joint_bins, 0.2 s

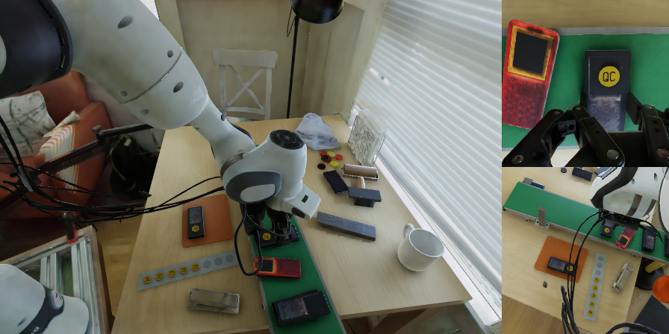R joints 6 29 -12 -123 12 152 6, 559 -67 57, 0 0 -100, 34 94 0, 50. Camera 303 -359 679, 38 63 -68, 85 -53 -2

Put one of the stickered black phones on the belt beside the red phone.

128 128 128 128 128 128 128 87
